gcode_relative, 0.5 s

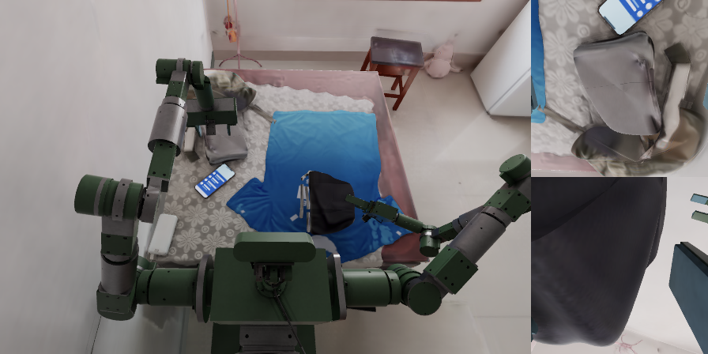R 318 -292 127, 43 90 -5, -32 20 93, 55. L 459 173 329, 18 1 -98, -7 100 0, 86. Camera -115 30 1073, 48 -2 -88, 0 -100 2

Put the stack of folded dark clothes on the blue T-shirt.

T1 G91 G1 X38.1 Y-5.0 Z-33.5 A-4.0 B4.2 C-1.2 S14.5
